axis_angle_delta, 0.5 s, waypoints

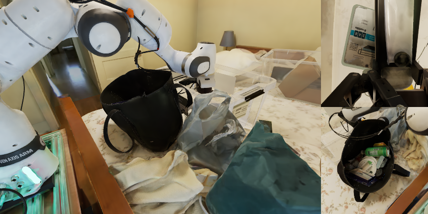R 771 -46 94, 9 1 -100, 98 17 9, 51. Camera 195 -548 545, 45 74 -51, 84 -54 -4

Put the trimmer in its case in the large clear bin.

position: 0.5 0.0 -0.6; rotation: 0.03 -1.00 0.00 1.2; gripper: 7.1
